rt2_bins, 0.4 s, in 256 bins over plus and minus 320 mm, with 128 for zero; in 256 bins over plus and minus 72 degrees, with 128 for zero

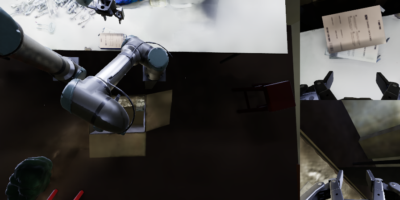R -177 -7 550, 76 -31 -57, 38 -49 78, 52. L 279 -31 851, -13 2 -99, 19 98 0, 88. Camera -246 -202 1634, 4 -7 -100, -1 -100 7

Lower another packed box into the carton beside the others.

0 181 127 172 110 104 152 102 128 128 128 128 128 128 0
